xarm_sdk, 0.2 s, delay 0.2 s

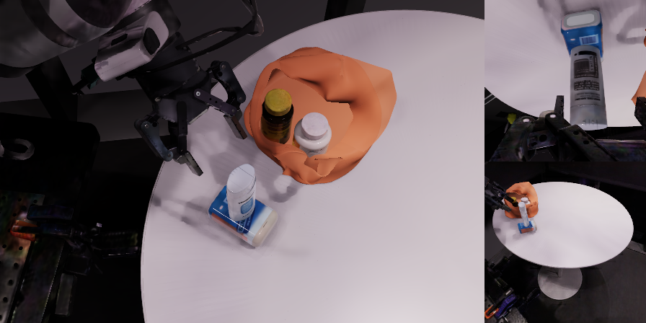R 434 167 148, 53 -44 -72, 64 77 0, 74. Camera 505 -135 801, -5 41 -91, 99 13 0
arm.set_servo_cartesian([433.7, 167.3, 148.5, -179.6, 43.6, 140.5])
arm.set_gripper_position(714)

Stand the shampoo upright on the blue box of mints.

arm.set_servo_cartesian([416.5, 172.7, 172.2, -179.9, 44.4, 140.4])
